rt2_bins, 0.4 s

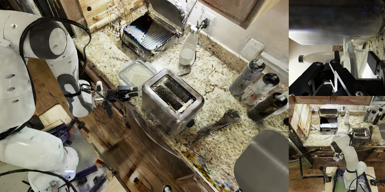R 479 26 64, 86 -50 -4, -4 1 -100, 50. Camera 196 -345 872, 32 35 -88, 73 -68 0

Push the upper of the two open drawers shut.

0 112 126 128 128 128 128 109
